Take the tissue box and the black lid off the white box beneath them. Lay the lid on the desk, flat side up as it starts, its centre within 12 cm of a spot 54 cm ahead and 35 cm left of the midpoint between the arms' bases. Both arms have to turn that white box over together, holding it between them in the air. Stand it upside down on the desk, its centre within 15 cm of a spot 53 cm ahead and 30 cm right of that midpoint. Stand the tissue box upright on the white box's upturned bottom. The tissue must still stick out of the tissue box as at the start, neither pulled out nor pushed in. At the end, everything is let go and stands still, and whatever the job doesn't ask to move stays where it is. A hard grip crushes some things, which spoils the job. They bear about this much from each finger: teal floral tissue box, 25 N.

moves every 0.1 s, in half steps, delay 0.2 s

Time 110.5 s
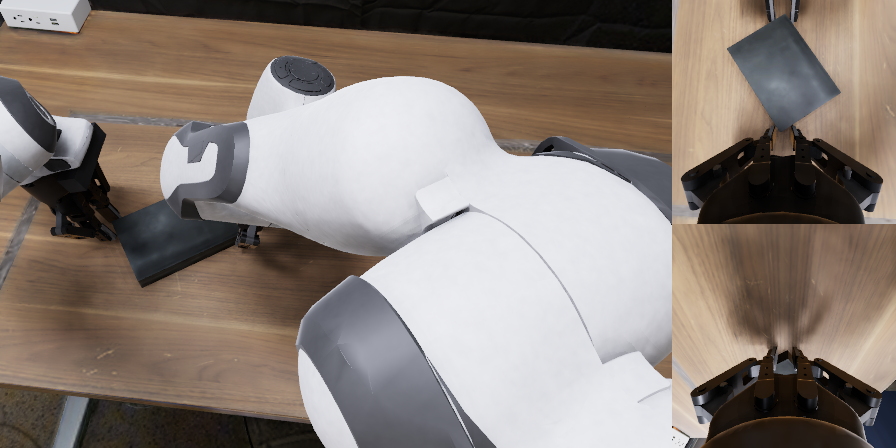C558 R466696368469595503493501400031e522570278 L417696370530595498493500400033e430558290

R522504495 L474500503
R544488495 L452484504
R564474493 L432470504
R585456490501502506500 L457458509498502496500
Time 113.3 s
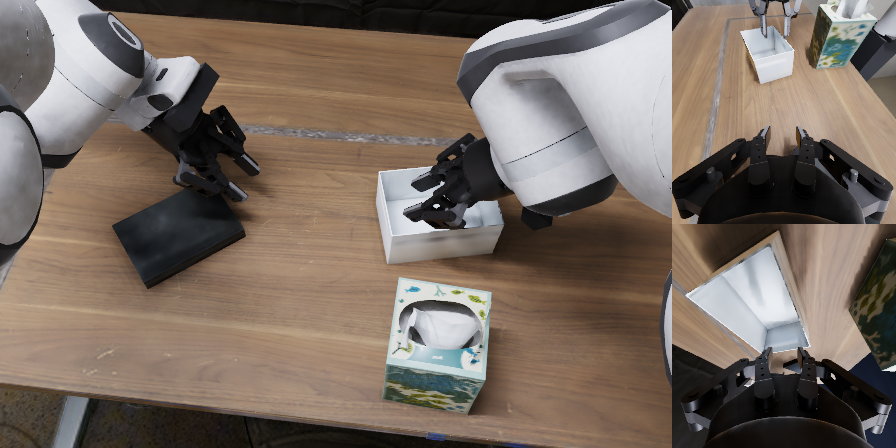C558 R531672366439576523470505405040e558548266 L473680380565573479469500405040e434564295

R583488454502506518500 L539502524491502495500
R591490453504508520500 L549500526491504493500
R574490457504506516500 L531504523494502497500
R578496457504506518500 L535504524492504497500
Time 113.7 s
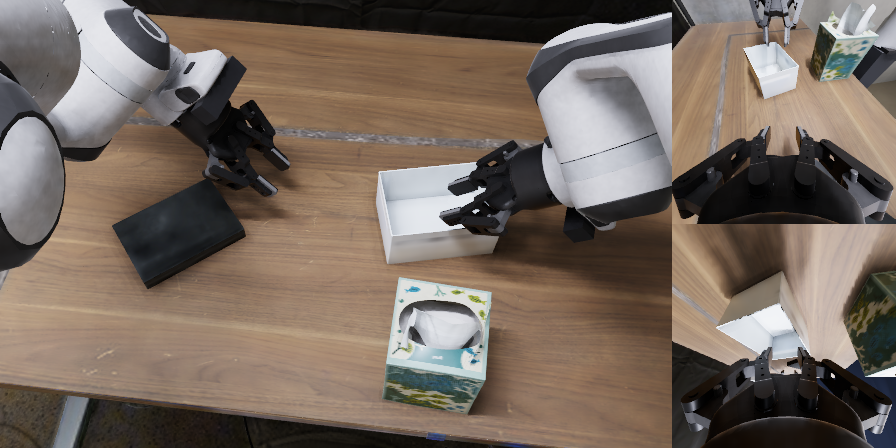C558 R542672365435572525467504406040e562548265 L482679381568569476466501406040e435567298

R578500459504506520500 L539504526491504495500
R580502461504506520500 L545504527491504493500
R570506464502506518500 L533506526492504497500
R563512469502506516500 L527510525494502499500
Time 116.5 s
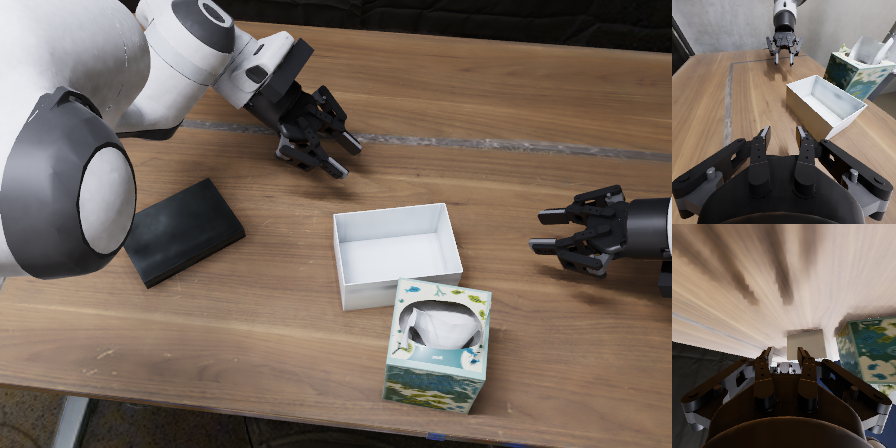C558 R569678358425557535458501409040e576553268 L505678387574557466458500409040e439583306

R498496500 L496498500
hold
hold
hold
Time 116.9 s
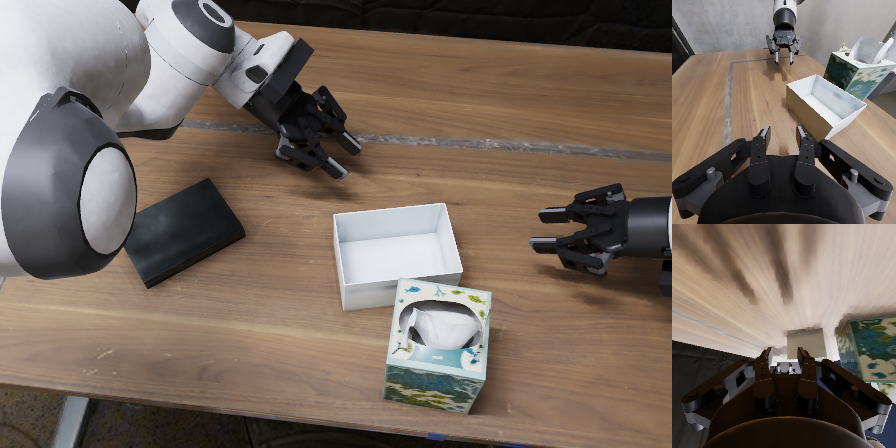C558 R569678358425557535458501409040e576553268 L505678387574557466458500409040e439583306

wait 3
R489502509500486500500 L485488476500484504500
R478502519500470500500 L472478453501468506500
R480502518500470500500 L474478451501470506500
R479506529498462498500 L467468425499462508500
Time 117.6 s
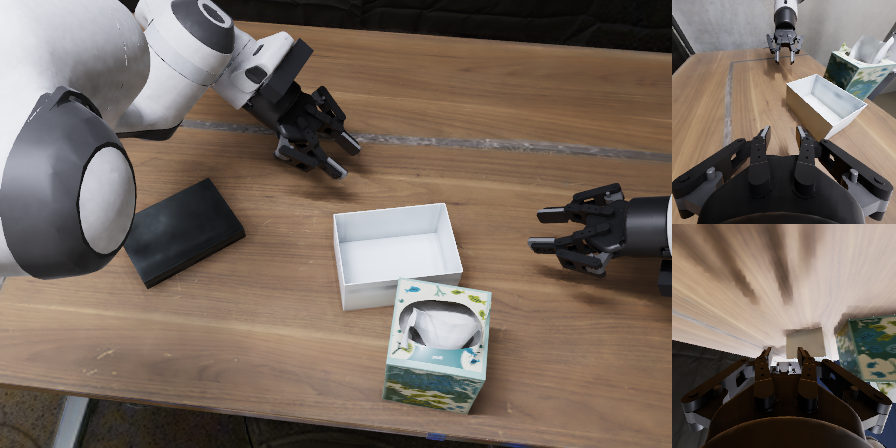C558 R566676358423556531464502407040e576553269 L503678387575558470464499407040e439578304

R480514533496456500500 L463464410499454510500
R487518528494464501500 L471470421501462508500
R486522534494462501500 L469472405501458510500
R484524534494458501500 L470474395501454510500
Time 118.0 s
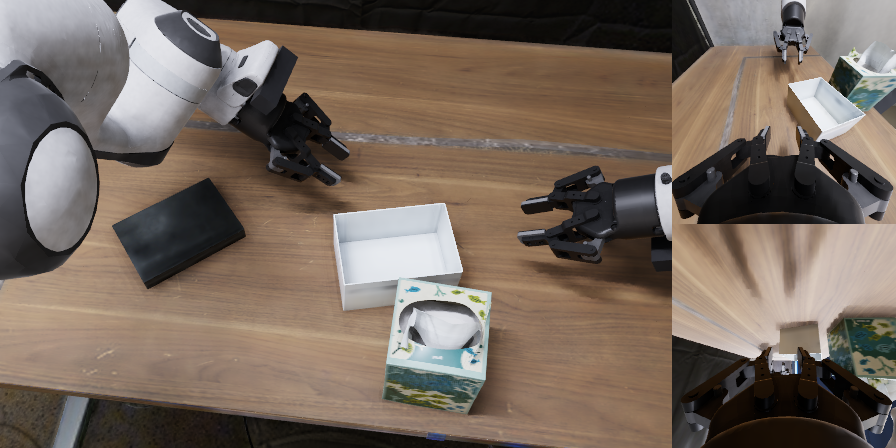C558 R562675361420557519480504402040e576556272 L500675381577560481479497402040e438567297

R489522527494466501500 L476482412501462510500
R488520534494462499500 L478486398501460512500
R486520534494456499500 L481486391504456514500
R493518527492466499500 L485492409503464512500
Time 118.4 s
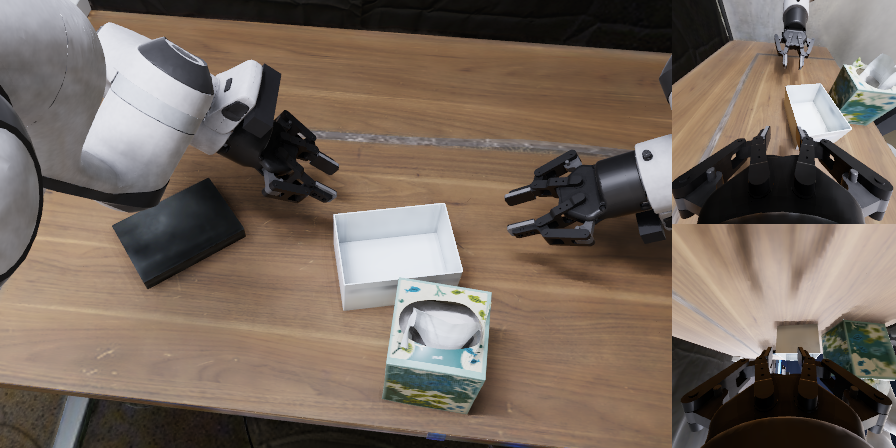C558 R558675364418556505497504400040e576561277 L498672372578563495497495400040e438555286

R490520533492462499500 L484496395504462514500
R488522534492458497500 L481500391502458516500
R495522527494466497500 L479502410504466514500
R492522533494462497500 L476508398502464516500
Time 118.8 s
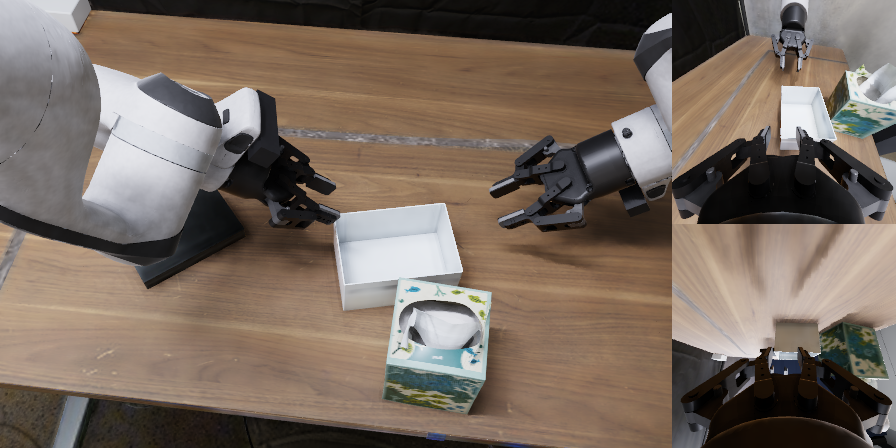C558 R555675366418556489516504401040e576567282 L499671362575565510517495402040e439547276

R492522533494458497500 L472510395502458516500
R499520526494466497500 L470512413502466516500
R497522530494466497500 L469516405502466516500
R499524528494466497500 L466516411502468516500
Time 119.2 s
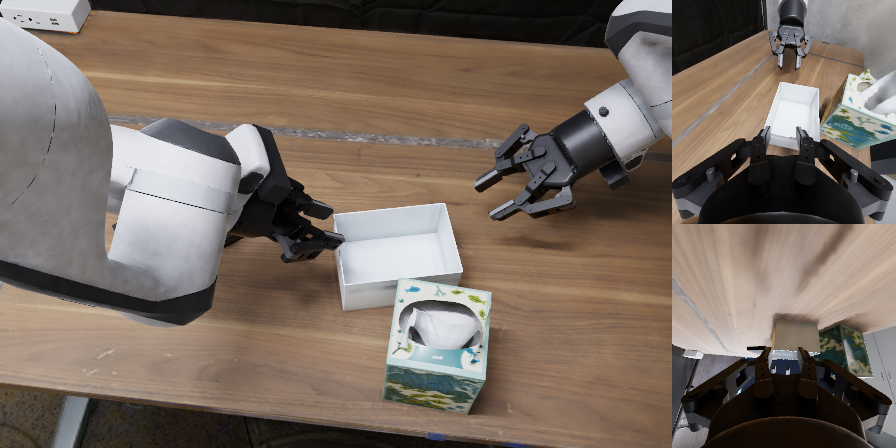C558 R550675370422556473536504407040e575577288 L499672351569568524537495407040e441542266

R501522528494466497500 L464518414502466516500
R507522525493474495500 L465516427500476514500
R509524523495478495500 L466514433500480514500
R512522519495482495500 L465512442500482514500
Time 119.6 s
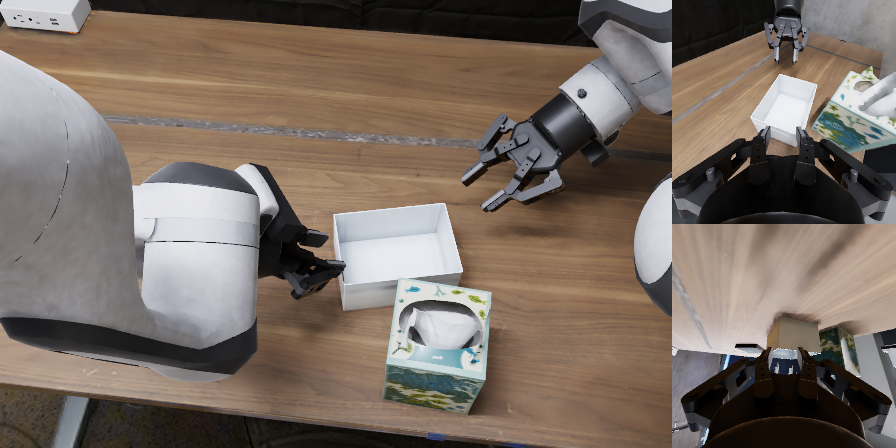C558 R547675372426556462548504413040e574584293 L498674344564570533549496413040e442540261

R512520517495482495500 L464514446502482514500
R514518515495484495500 L467516445500484514500
R514520515495486495500 L467514445500486514500
R514520513495488493500 L468514447500488514500
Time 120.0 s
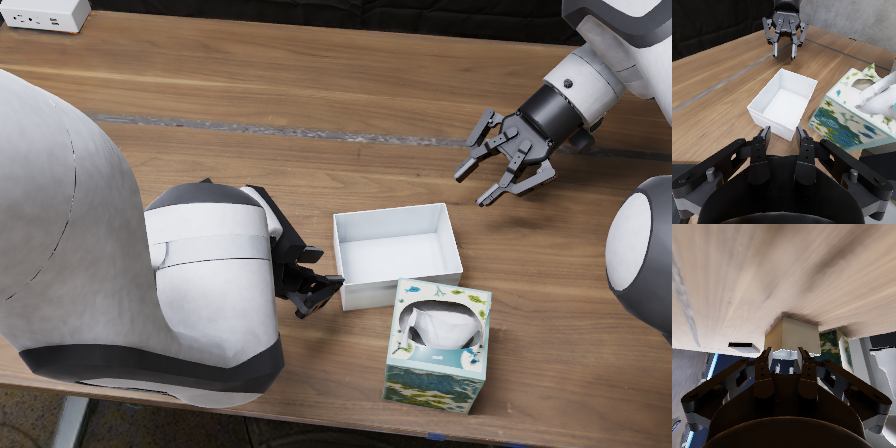C558 R546675374430556456556504417040e573592295 L497674340560571538556497417040e443539259

R514520513495488493500 L468514447500488514500
R513520511495488493500 L468514447499488512500
R515518508495492495500 L470512453499492512500
R517520506495496495500 L471510457499494512500
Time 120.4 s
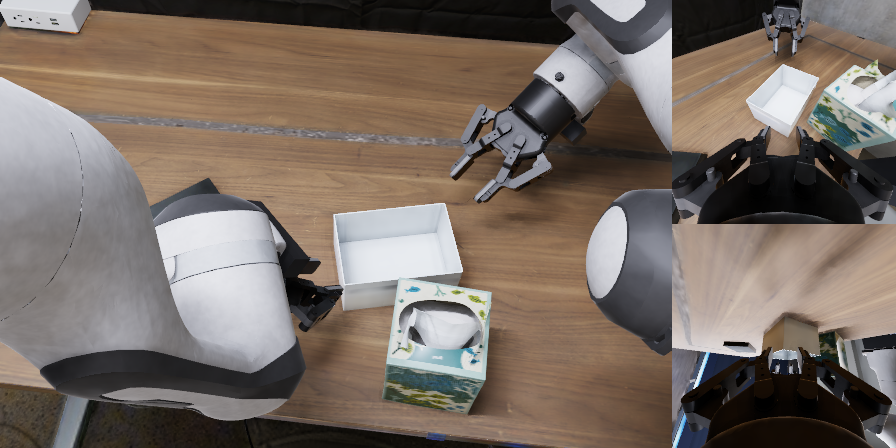C558 R545675375433556451561504421040e572598297 L497676338557571541561497421040e444538258

R521520504495498495500 L472508463499496512500
R520518502495500493500 L472506465499498512500
R520516502495500493500 L472506465497498512500
R517512504497500494500e504534504 L472506465497498510500
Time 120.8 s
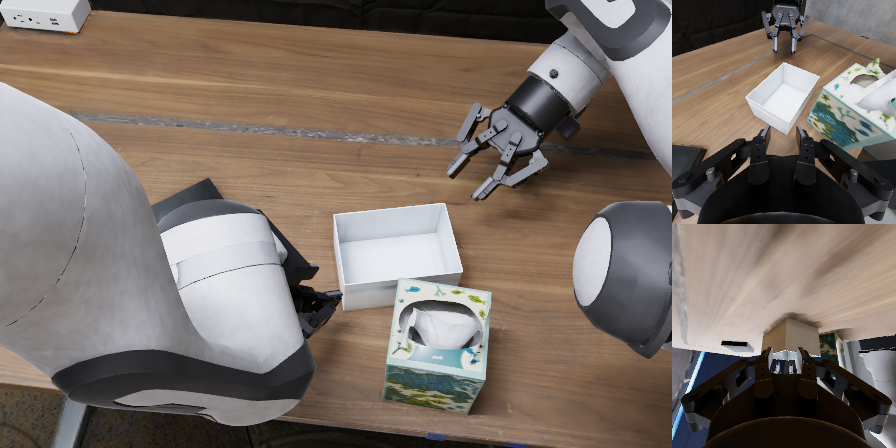C558 R545677375435556449563503422040e572604298 L496676336555572542562498422040e444538257

R513504507 L478504468499500508500
R509496509 L485502478
R507490509 L493500489
R503488506
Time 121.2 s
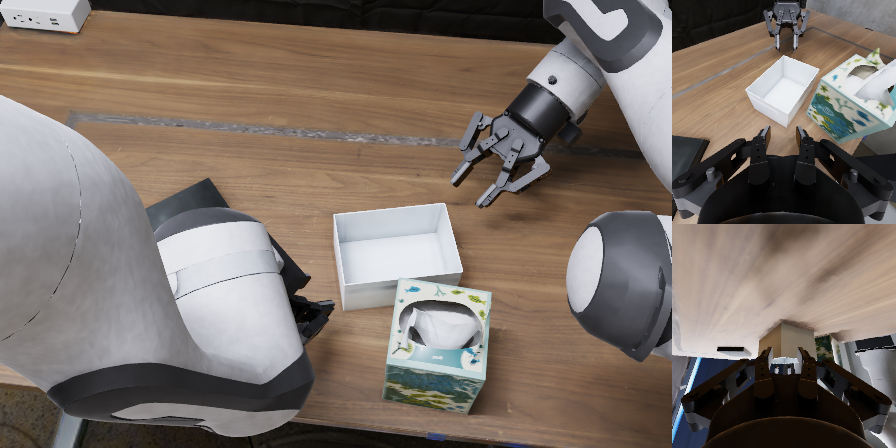C558 R547679375436557448563500422040e572607299 L493677333552574542563500422040e443538255

R500492502
L502502504
R498502496 L502502504
R498502496 L502502504
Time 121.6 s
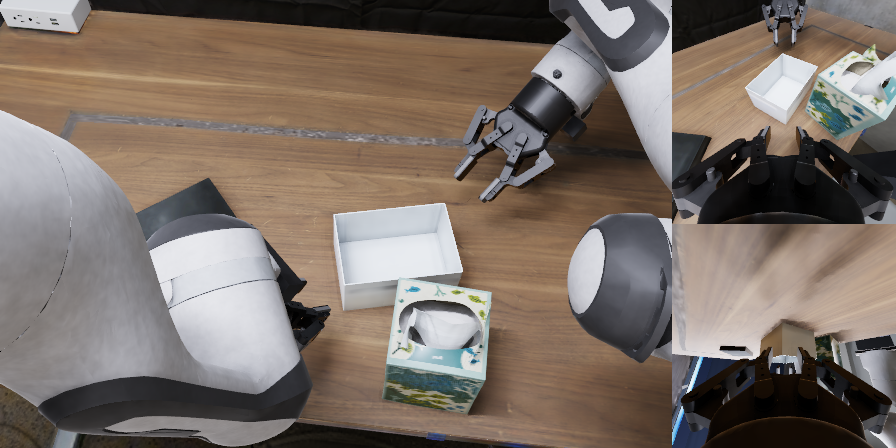C558 R548678377436557449563501422040e573608299 L493676332552574542563501422040e443537254

R498502496 L502502504
R498502496 L502502504
R498502496 L502502504
L502502504
L502502504
L502502504
L502504504
L500504502
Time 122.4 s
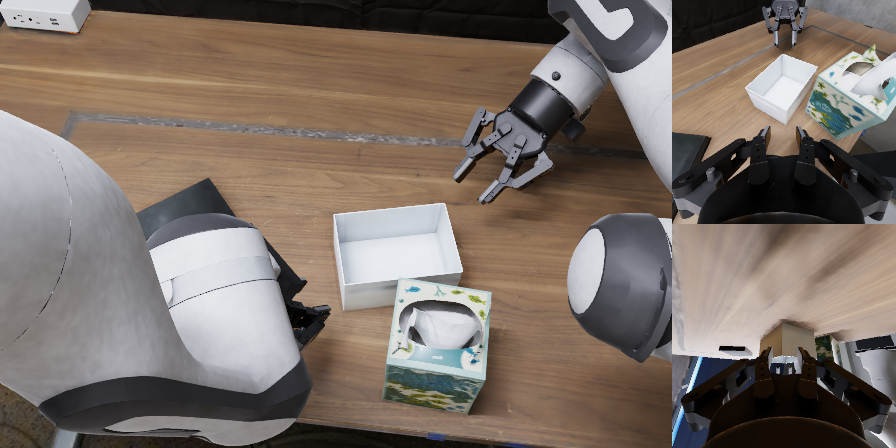C558 R547678376436557449563501422040e573607299 L493676332552574542563501422040e443537254

L500504502
L500506500
L500504500
hold
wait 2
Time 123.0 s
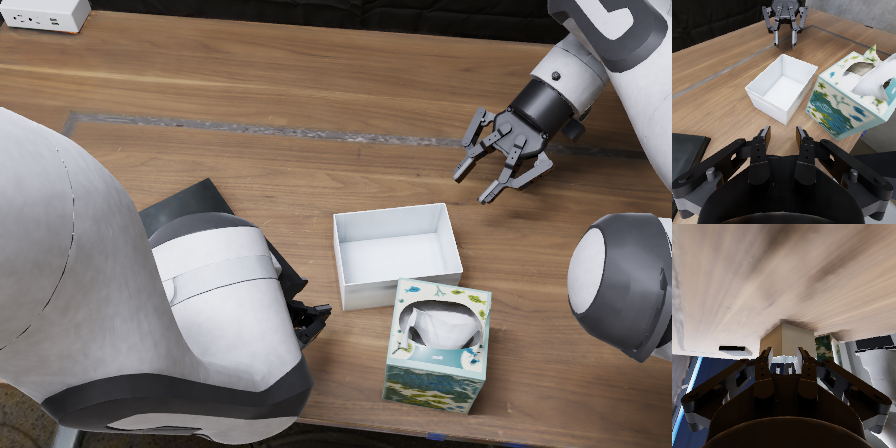C558 R547678376436557449563501422040e573607299 L493677332552574542563500422040e443537254

hold
hold
hold
hold
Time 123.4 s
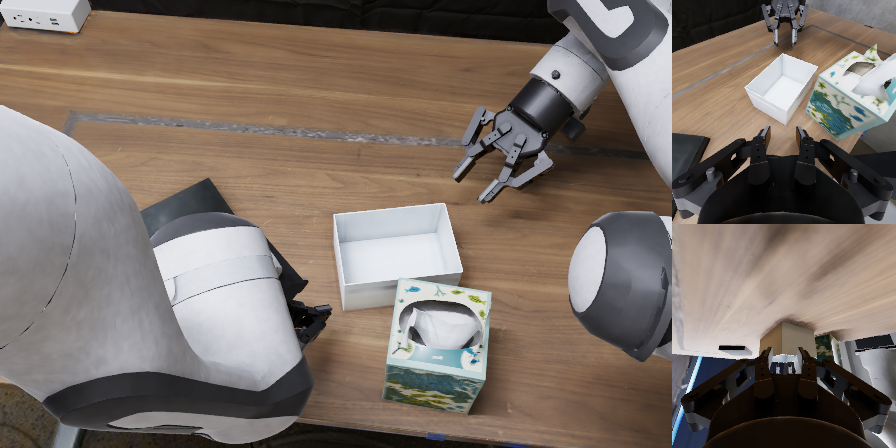C558 R547678376436557449563501422040e573607299 L493677332552574542563500422040e443537254

hold
hold
hold
R487524489 L514522513
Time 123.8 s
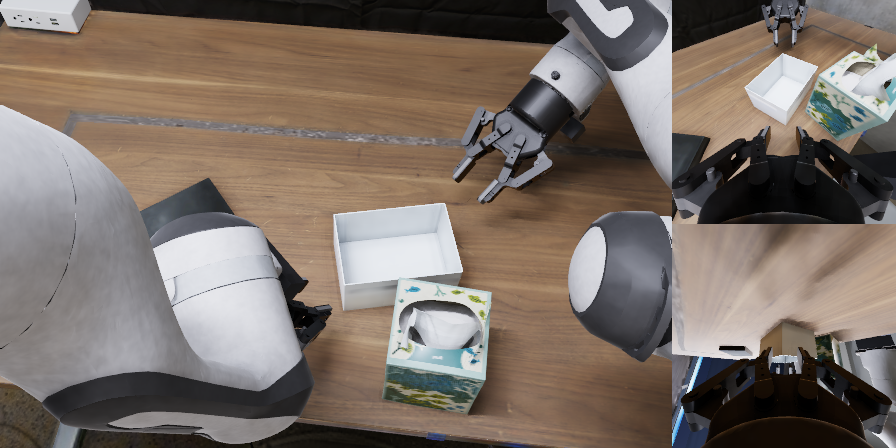C558 R547678376436557449563501422040e572606299 L493677332552574542563500422040e444538256

R471546477 L527546523
R471546473 L529550525
R468546467 L533558528
R472540469 L533558528
R476524471 L533542528
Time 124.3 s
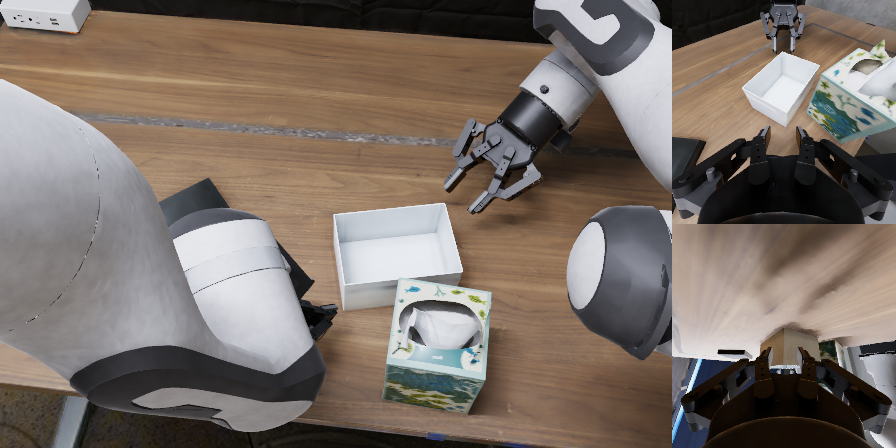C558 R543685374436557449563501422040e571603298 L496681334552575542562500422040e445540260

R477510473 L531528529
R479498476 L527514527
R482492480 L525506523
R486490487500502500484 L516504516502496502485
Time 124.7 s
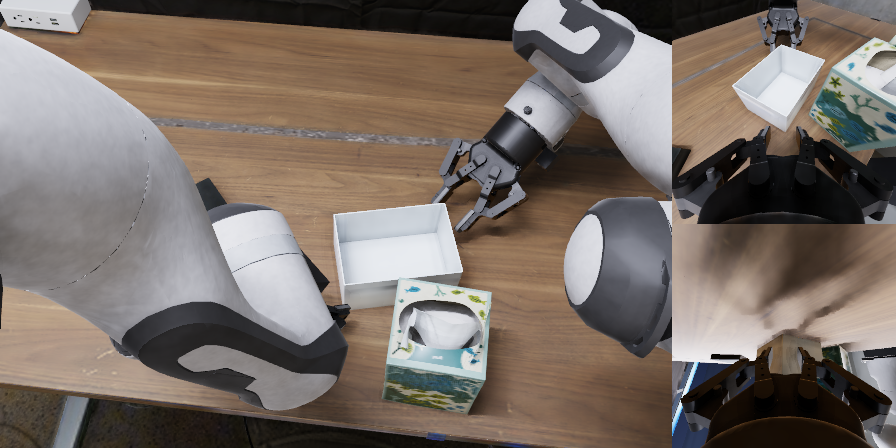C558 R540689370436557448563501423040e570599298 L500686337553575541562499421040e447543268

R491492493500502502484 L509504511502496502485
R496494496500502502487 L503504506500498502488
R496496498 L500502504
R492498497 L504502504
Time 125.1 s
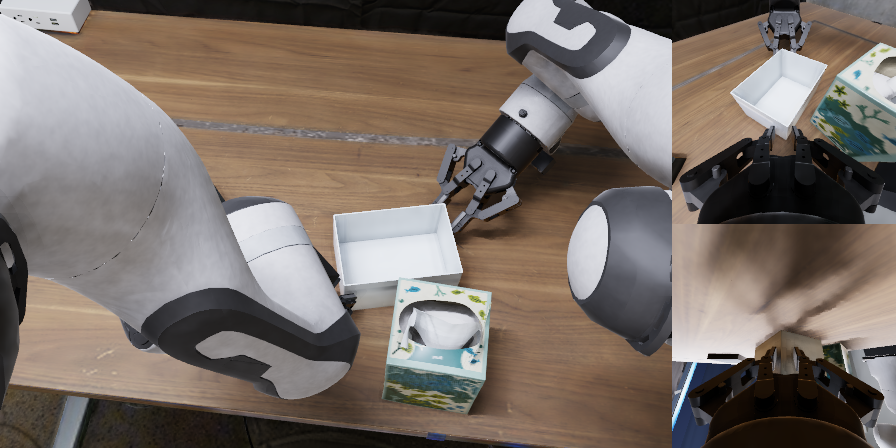C558 R539688369437558449563501423024e569596297 L502686339552574542563500422025e448544269

R492500499 L504502504
R492500499 L504502504
R492500499 L504502504
R492498499 L504502504
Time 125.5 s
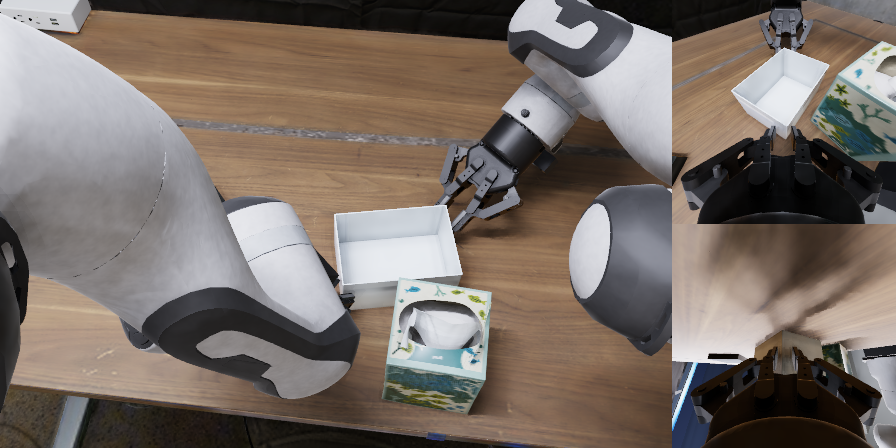C558 R539688369436558449563501422024e569595297 L502686339552575542563500422025e448544269

R492498499 L504502504
R492498499 L504502504
R492496499 L504500504
R492494499 L504498504
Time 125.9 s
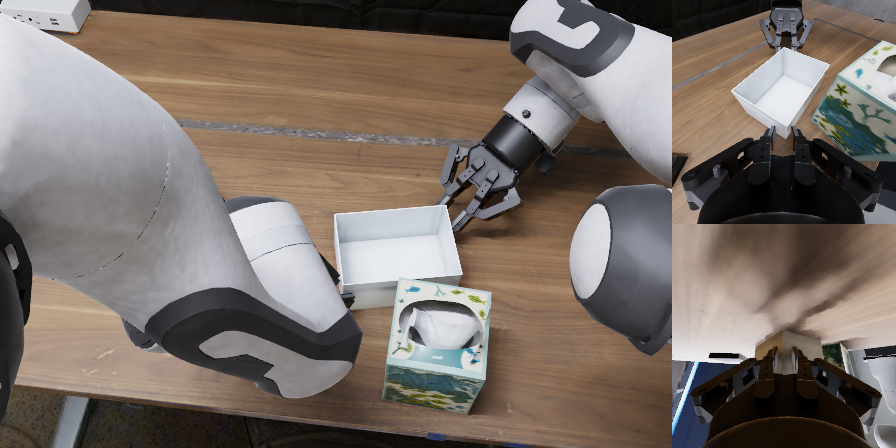C558 R539688369436557449563501422024e569595297 L502686339552575542563500422025e448544269

R492488499 L504490504
R492482499 L504484504
R500476500496504502500 L505476511504506496500
R510472499493510507500 L508470519507512491500
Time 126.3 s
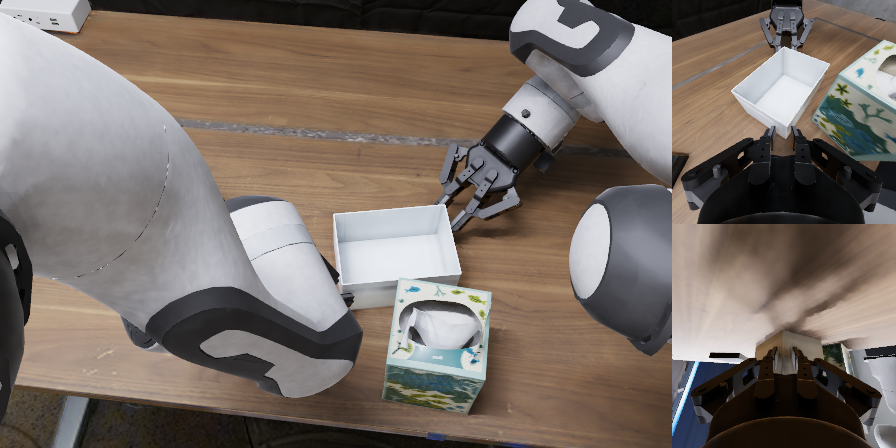C558 R538687369435557450562502422024e569595297 L501687339551575542563500422025e448544269

R522464499489520511500 L512460533512522482500
R534458496485528514500 L515450545515528474500
R541452493484534518500 L522444550514532468500
R545448489482536518500 L525442545512534466500
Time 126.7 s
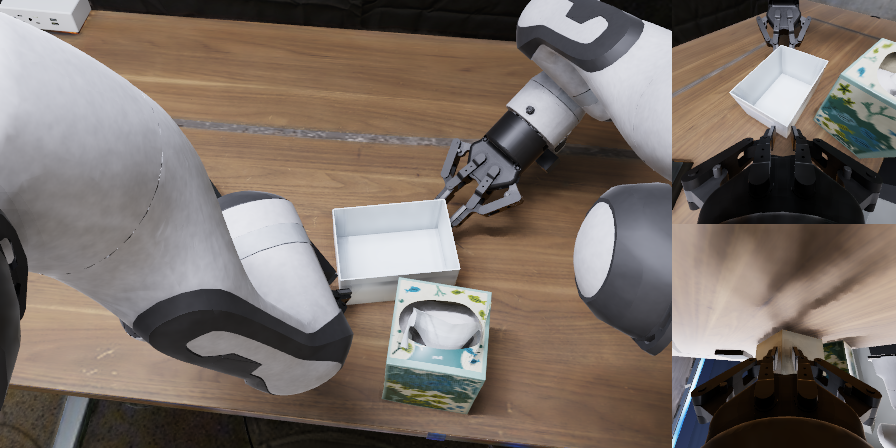C558 R540685370430555454557503418024e571593296 L501685343556573540556503417025e447544270

R544448483482536520500 L529444539510534467500
R544448481484536520500 L532448535508536467500
R544448479484534520500 L538454530506536467500
R546450479486534520500 L539458528504536467500
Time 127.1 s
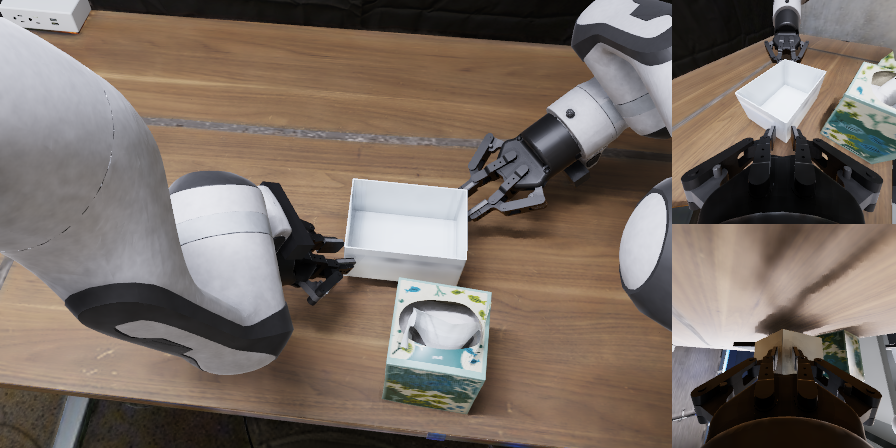C558 R547680370418545464541503409024e578590294 L503678351571561536542504409025e443545272

R546452477488536519500 L545464523502538468500
R548454476488536519500 L547468521500538468500
R547458472490536519500 L550470516498538468500
R549462472492536519500 L554472512496540466500
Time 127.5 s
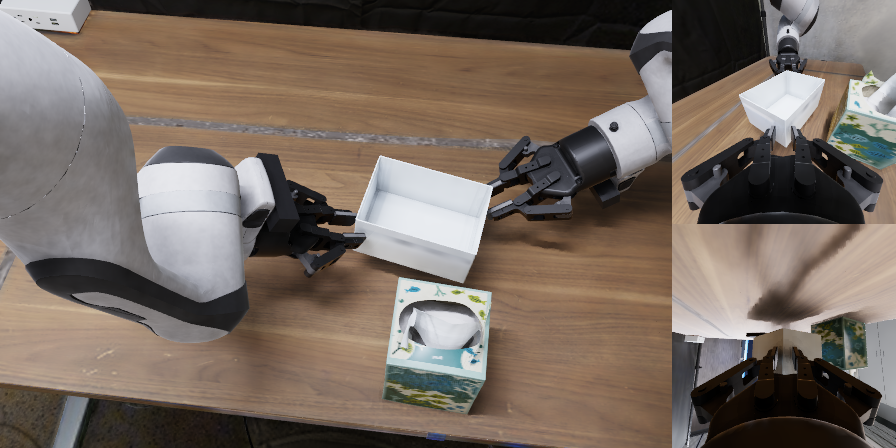C558 R553675367409534477525502403024e584584289 L508673357584548525527505404025e441548277

R549466468496536519500 L555474508494540466500
R548470466498536518500 L557476505492542467500
R546472464500536518500 L559476503490542469500
R546472464502536518500 L559476501490542469500
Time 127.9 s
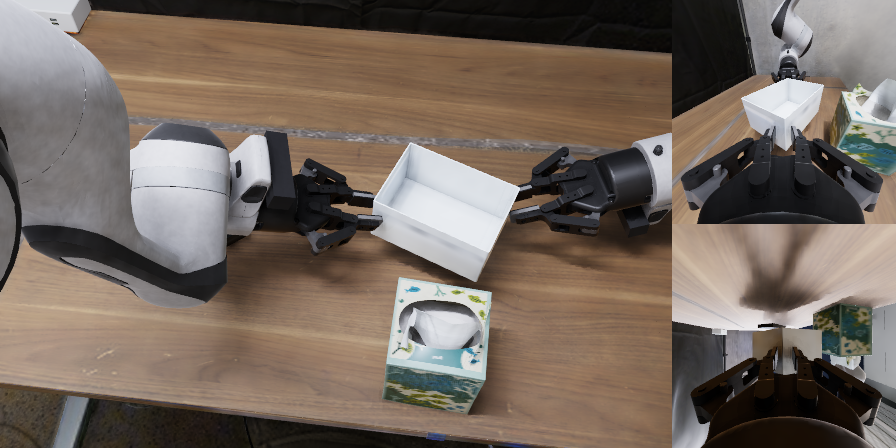C558 R561671363403523493507500400024e589578284 L514670362593535511510505401025e439554285

R544472465504534518500 L560476499488542467500
R544472465504534518500 L560474499488542467500
R540474467504532518500 L558476497486542469500
R535476472506528515500 L552476496487538473500
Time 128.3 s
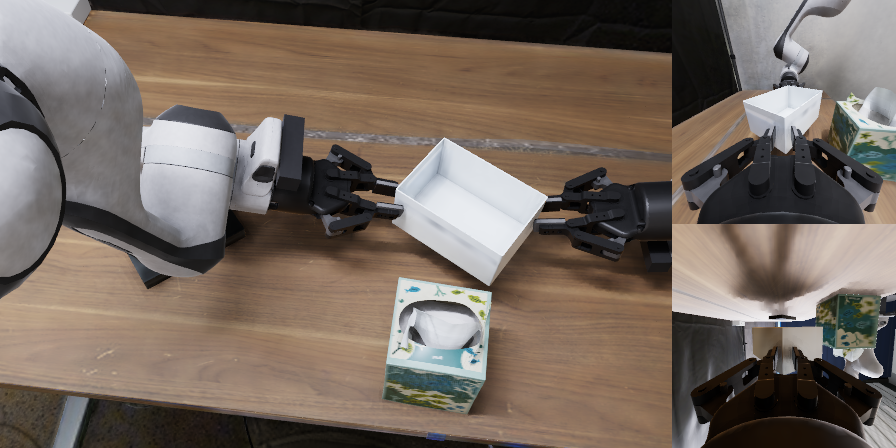C558 R568668357402511513486499401024e594573278 L523668364598520493492504400025e439564295

R529478476505524511500 L546476495487534477500
R520480486505516507500 L533476490488526483500
R517480490505512505500 L527474489488524485500
R513480494504510504500 L522472485486524487500
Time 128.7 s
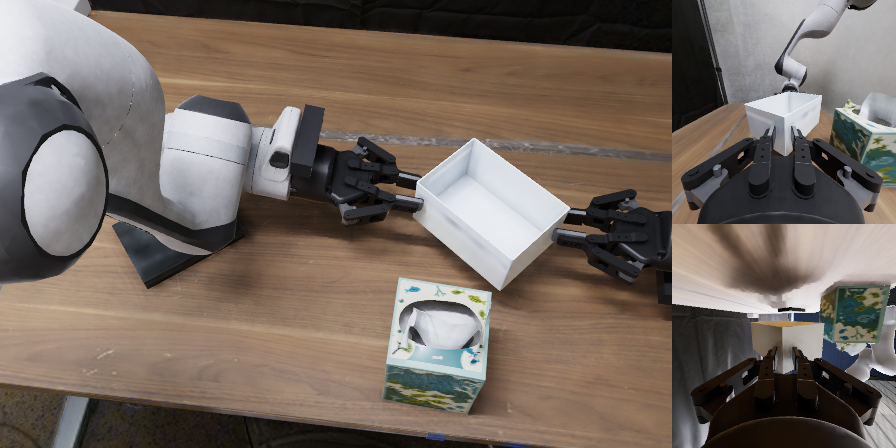C558 R572667352404505526474499403024e597570274 L529668367598510481481504402025e440573301

R516480496506510503500 L522468483487524489500
R518482496507510505500 L522468483489524489500
R518482496507510505500 L524470481489524489500
R518482496507510505500 L524472481489524489500
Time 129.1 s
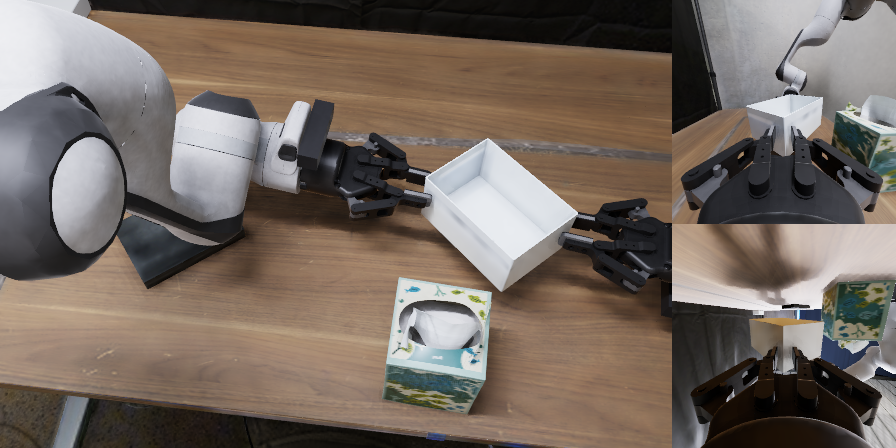C558 R573666351405502531469499405024e597568272 L531667368597506476476504403025e440578304

R516482498504506504500 L518474478489520491500
R512482501504504502500 L511476477489518495500
R508482503 L507476475490514497500
R507484507 L503474475490514499500
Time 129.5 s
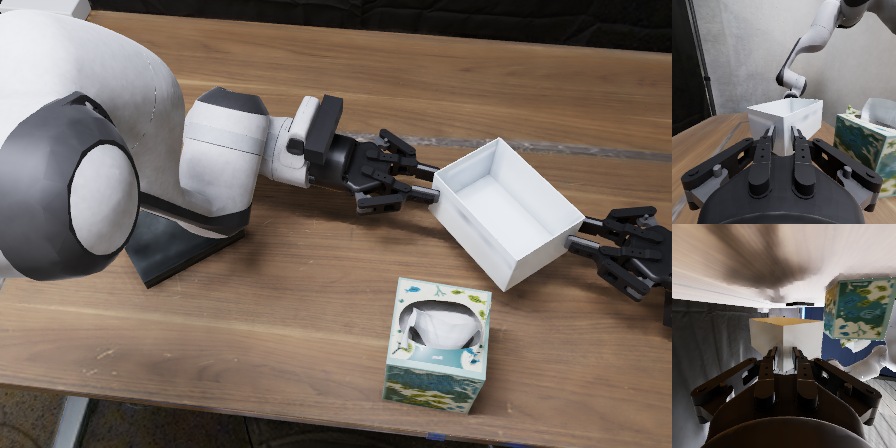C558 R575666350406500535465498406024e598567271 L534667368596502472472504404025e441582306

R505484507 L503472475490514499500
R507486507 L503472473492514499500
R505488507 L501476476492512499500
R501490506 L502482482494508499500
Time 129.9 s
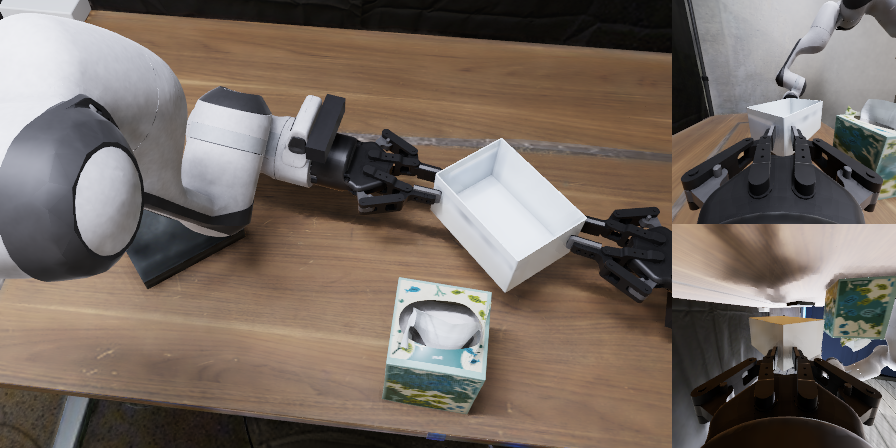C558 R576665350407500536464499407024e598567270 L534666367595501469469502405025e441583306

R499494506 L500488486
R495498505 L501492490
R495500505 L501496494
R494502503 L503498494
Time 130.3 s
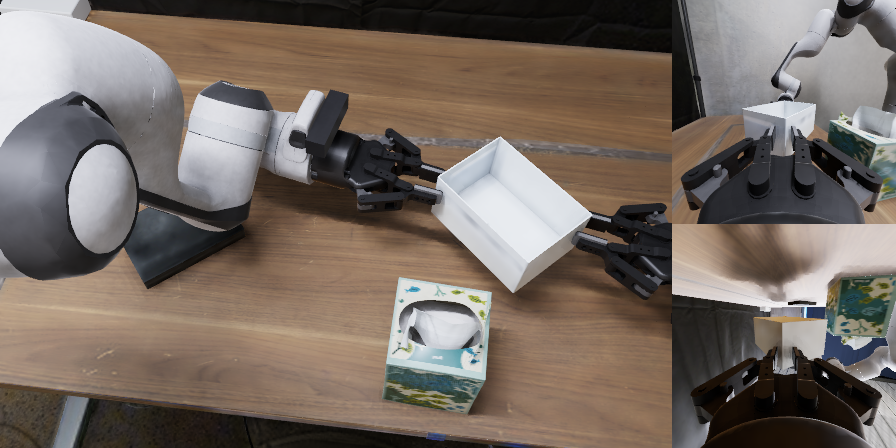C558 R576664350407500536464501407024e598566269 L533664366594500466466500406025e440583306

R496504500 L505500493
R496504500 L505500493
R498504500 L505500493
R496504500 L505500493
R496504500 L505502493
R496504500 L505502493
R496504500 L505502493
R496504500 L503502494
R496504500487496508500 L505502493489500505500
R496504500473496511500 L505502493475500511500
R496504500438496525500 L505502493440500523500
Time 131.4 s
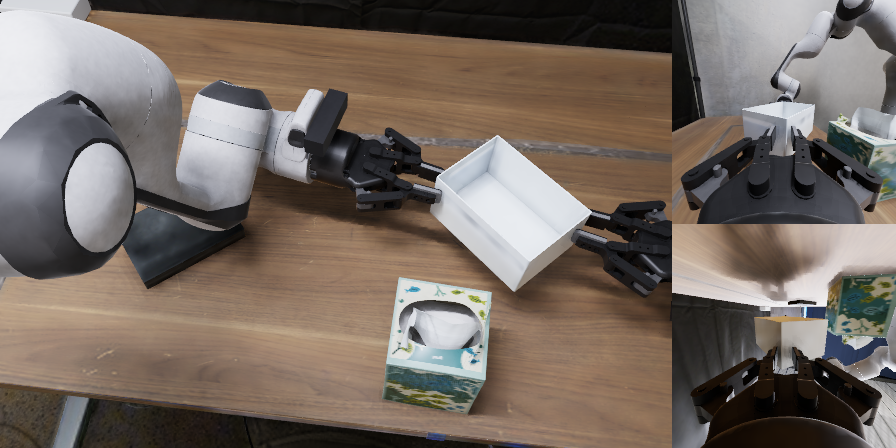C558 R576664350407500536464500407024e598566269 L533664366594500466466499406025e440583306

R496504500409498535500 L505502493413500532500
R496504500384498544500 L505502493390500541500
R496504500371498549500 L505502493377500547500
R496506500363498552500 L505502495369500549500
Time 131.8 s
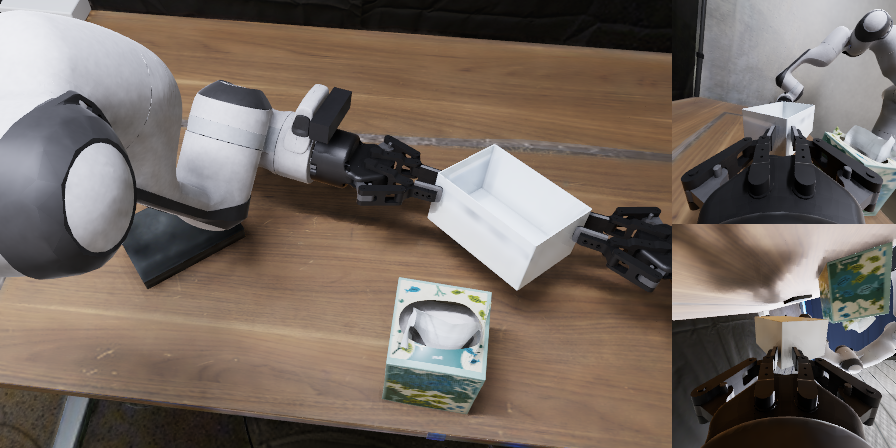C558 R576663350407500536467455417024e598566269 L533664366594499466470453417025e440583306

R496506502361498552500 L504502496365500550500
R494508503359498553500 L504502496365500552500
R495508505357498553500 L504502498363498552500
R495508507357498553500 L504502500363498552500
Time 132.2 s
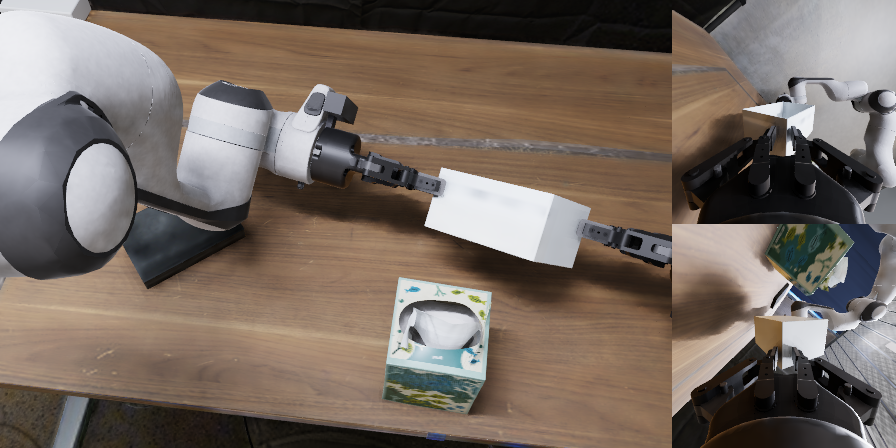C558 R576663350406501535486407466024e597566270 L534664366594499465488406469025e440583306

R495508507357500553500 L504500500363498552500
R497508506357500553500 L506498501363498552500
R497508506357500553500 L506496503363496552500
R497508506357500553500 L506496503365496550500
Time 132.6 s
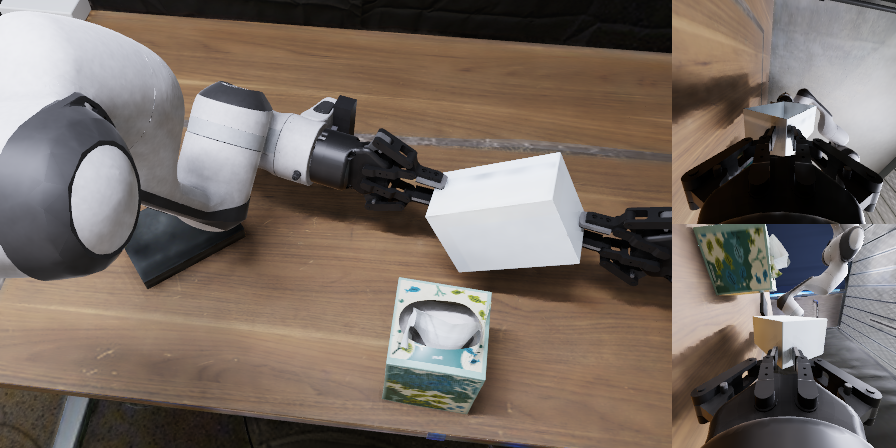C558 R576663350406502534511407535024e596566271 L533665365593500465514409538025e441583306

R497508506359500551500 L507494505367496550500
R497508506369498547500 L507494507377494547500
R496508504378498544500 L507494509386494543500
R496508504400498538500 L507492511407494535500
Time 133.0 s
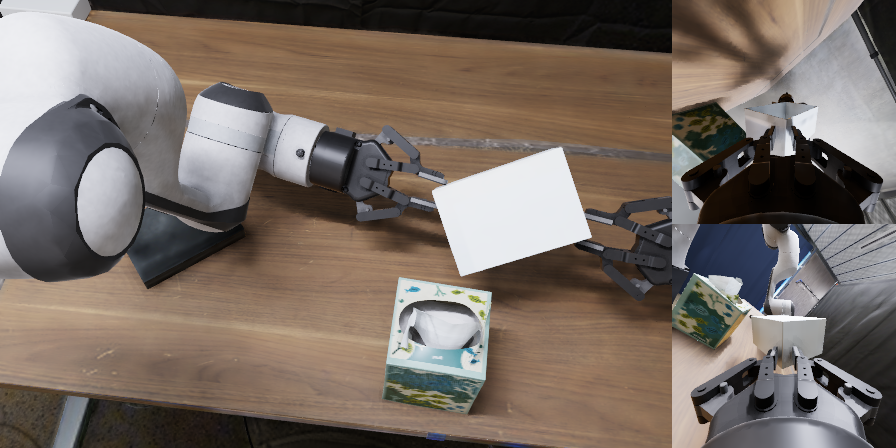C558 R576663350406502534529455584024e595566272 L533665364593499464533458584025e441583306

R494508503417500532500 L507492511423494529500
R494508503444500523500 L508494513452492520500
R494506503467498514500 L508494513473492511500
R494506503483498508500 L508494513489492507500
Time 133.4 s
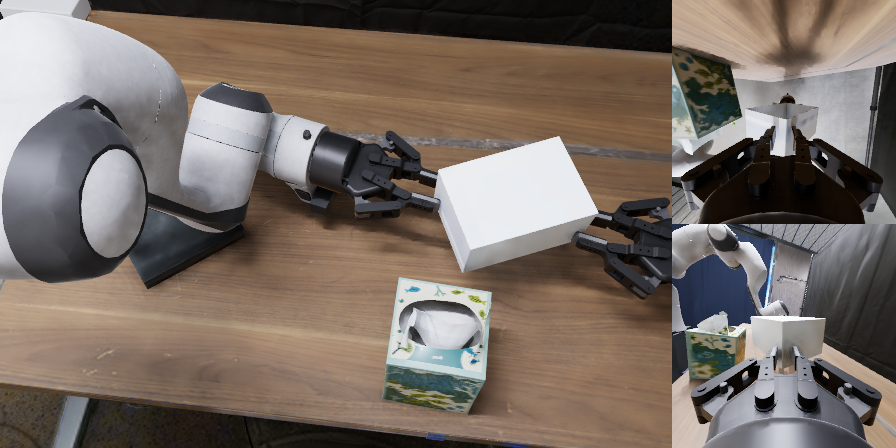C558 R576663350406502534533493594024e594566273 L533665364593499463537496593025e441583306

R494504501489498507500 L508494513495492505500
R494504501491498505500 L508494513498492502500
R494504501493498505500 L508494513500492502500
R494506501494498503500 L507496509500494502500
